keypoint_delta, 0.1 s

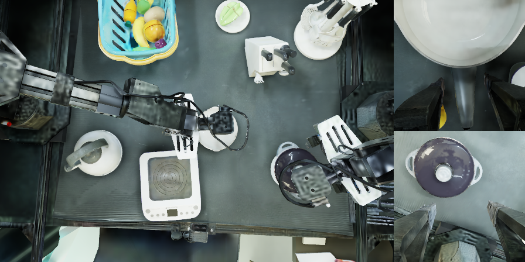R 254 525 -5, -9 99 -5, -42 0 91, 57. L -26 679 69, 9 100 -1, 7 -2 -100, 46. Camera 706, 0 99 10, 100 0 0

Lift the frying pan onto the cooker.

R506514478509500500494499502 L500500500500500504500500496
